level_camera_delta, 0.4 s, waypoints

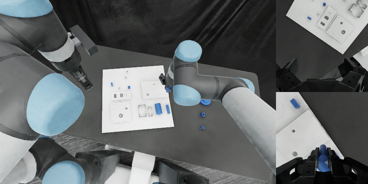R 156 636 277, 0 100 0, 87 0 -50, 15. L -198 435 228, -2 100 1, 65 2 -76, 85. Camera 758, 0 93 37, 100 0 0

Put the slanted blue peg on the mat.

R678539433500500500485 L500500500
